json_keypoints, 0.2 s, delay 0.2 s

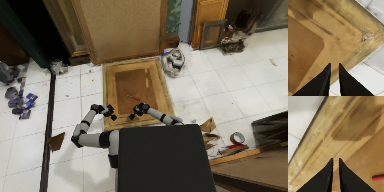R 441 46 111, -1 0 -100, 72 69 0, 10. L 443 297 157, 13 -16 -98, -63 75 -21, 14. Camera -147 19 1417, 51 -2 -86, -5 -100 -1
{"right": {"points": [442.6, 45.9, 230.9, 430.6, 36.2, 111.0, 452.2, 56.8, 110.9]}, "left": {"points": [426.3, 315.4, 274.5, 431.7, 309.4, 153.6, 453.3, 283.8, 160.6]}}

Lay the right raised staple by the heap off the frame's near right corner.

{"right": {"points": [445.5, 47.3, 236.2, 436.2, 37.9, 116.2, 455.5, 56.5, 116.2]}, "left": {"points": [426.3, 315.5, 274.7, 431.6, 309.6, 153.7, 453.4, 283.7, 160.9]}}
